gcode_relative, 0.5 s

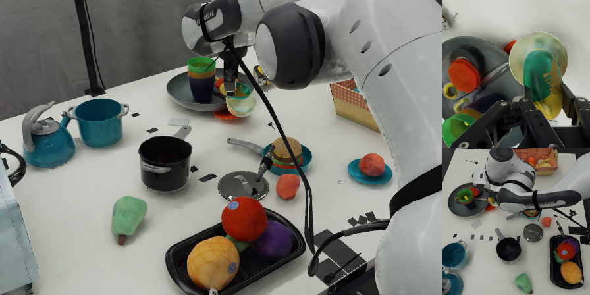R 811 -280 115, 25 -18 -95, -73 60 -31, 36. Camera -101 368 698, 68 -46 -57, -56 -83 0

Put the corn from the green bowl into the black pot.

G91 G1 X-25.9 Y65.6 Z11.9 A4.7 B2.8 C-8.8 S0.4
